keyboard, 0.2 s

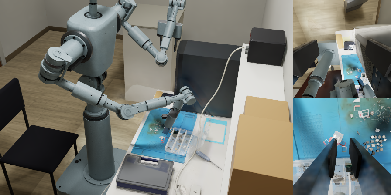R 112 1274 1526, -27 96 10, 37 1 93, 21. L 139 1002 2033, -3 100 -1, 93 3 -37, 88. Camera 1315, 0 56 83, 100 0 0

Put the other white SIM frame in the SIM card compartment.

R> d2 f15 L> x1
